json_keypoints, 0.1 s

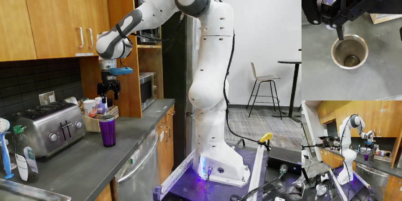R 508 39 230, -1 5 -100, 5 -100 -5, 87. Camera -209 717 474, 55 -80 -25, -83 -55 -5
{"arm": {"points": [509.2, 33.1, 349.9, 505.5, 92.4, 232.8, 510.9, -14.2, 227.4]}}

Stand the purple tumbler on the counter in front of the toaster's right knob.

{"done": true}
